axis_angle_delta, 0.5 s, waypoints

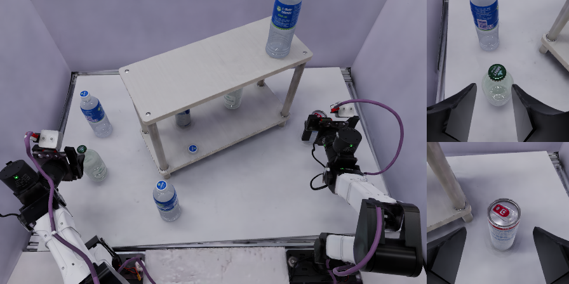R 387 -339 155, 98 -4 -18, -4 -100 -1, 84. L 263 394 195, 95 -9 -29, -10 -100 -1, 43. Camera -169 14 942, 53 -1 -85, -2 -100 0

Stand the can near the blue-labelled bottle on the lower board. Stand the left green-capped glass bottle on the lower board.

right position: -0.1 -0.4 -0.7; rotation: 0.01 0.51 -0.86 1.4; gripper: 8.4
left position: 0.2 -0.3 -0.7; rotation: -0.25 0.25 -0.94 2.1; gripper: 4.4
